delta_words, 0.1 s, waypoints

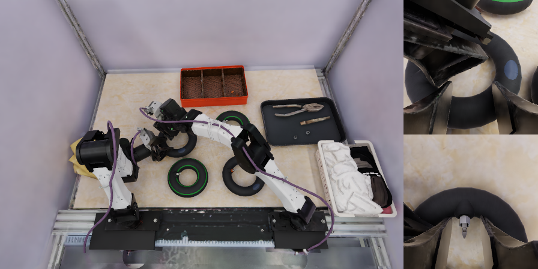R -185 929 532, -59 73 34, 48 -2 88, 35. L -180 926 470, 82 12 56, 56 -2 -83, 50. Camera 979, -3 88 48, 100 4 0

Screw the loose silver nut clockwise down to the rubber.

R tipaway 1 close 6 L right 2 down 22 near 12 tipnear 7 cw 1 close 1
